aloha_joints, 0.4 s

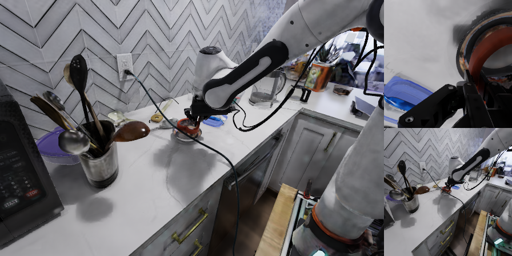R joints -10 -1 1 -134 -20 147 49, 553 -112 62, 20 -22 -95, 69 72 -2, 12. Camera 167 512 476, 47 -72 -52, -81 -58 7
[-0.174, -0.023, 0.016, -2.337, -0.348, 2.560, 0.863, 0.13]

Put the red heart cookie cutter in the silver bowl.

[-0.170, -0.009, 0.019, -2.355, -0.352, 2.607, 0.888, 0.41]
